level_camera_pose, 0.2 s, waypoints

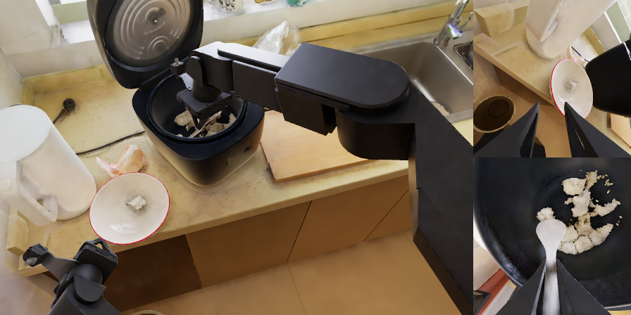R -80 595 496, -18 98 -7, 71 17 68, 16. L -285 671 226, -21 62 75, 60 -53 60, 40. Camera 773, 0 83 56, 100 0 0
R480649374482598493571517568016 L429668307479562575560447560040

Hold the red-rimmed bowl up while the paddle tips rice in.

R480652373481598494573518566000 L429668307479562575559447560040
